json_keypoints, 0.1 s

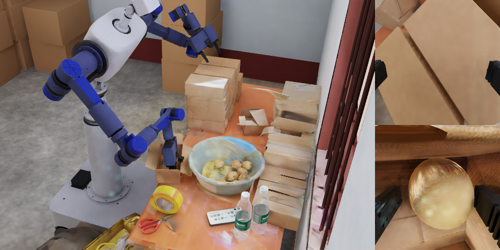R 364 -185 33, 22 -21 -95, 23 -94 26, 57. L 353 422 352, 54 1 -84, -50 -80 -33, 82. Camera 923 -1533 1293, -28 78 -56, 94 34 0
{"right": {"points": [337.9, -159.3, 147.7, 355.1, -148.9, 23.3, 372.5, -221.1, 43.5]}, "left": {"points": [289.0, 420.2, 453.7, 328.0, 381.1, 335.7, 378.7, 462.5, 369.1]}}

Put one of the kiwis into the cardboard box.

{"right": {"points": [337.3, -159.5, 152.3, 354.8, -149.1, 28.1, 372.0, -220.3, 47.7]}, "left": {"points": [289.0, 420.3, 453.6, 328.0, 381.2, 335.6, 378.6, 462.7, 369.1]}}
